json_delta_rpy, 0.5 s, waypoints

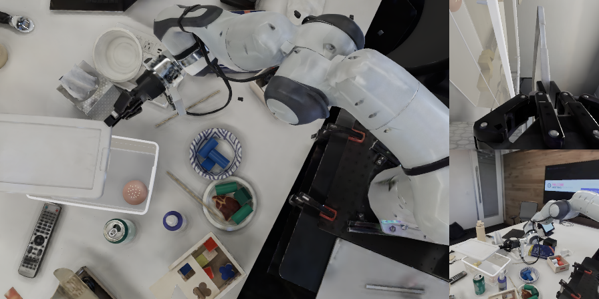R 736 92 163, 39 92 -1, 2 1 100, 12. Camera 355 257 1264, 7 -19 -98, -93 -38 0

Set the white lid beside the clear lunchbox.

{"arm": {"position": {"x": 2.0, "y": 5.6, "z": -24.8}, "rotation": {"roll": -8.8, "pitch": -1.8, "yaw": 0.0}, "grip": 0.00}}
